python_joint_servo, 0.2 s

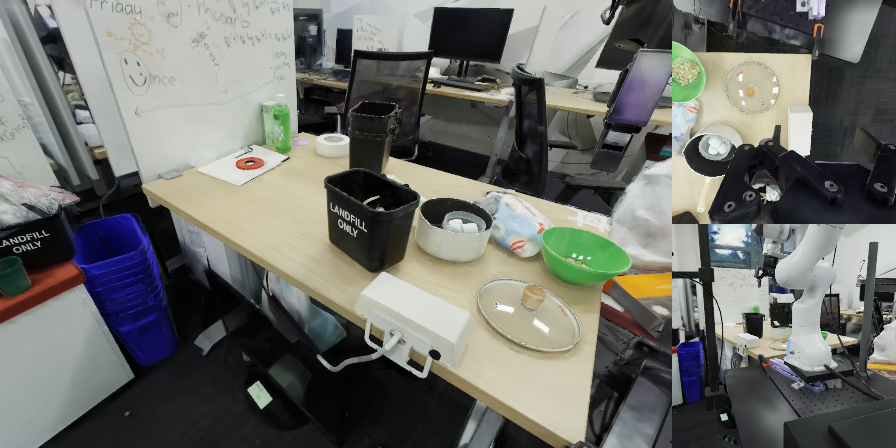R joints 8 -36 -3 -151 8 113 -13, 335 62 327, -6 15 -99, -23 96 16, 88. Camera 257 499 459, 65 -53 -54, -62 -78 2
arm.servo_j([0.135, -0.629, -0.057, -2.641, 0.144, 1.967, -0.220])
arm.gripper.move(0.088)

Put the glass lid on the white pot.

arm.servo_j([0.106, -0.594, -0.070, -2.707, 0.097, 2.084, -0.262])
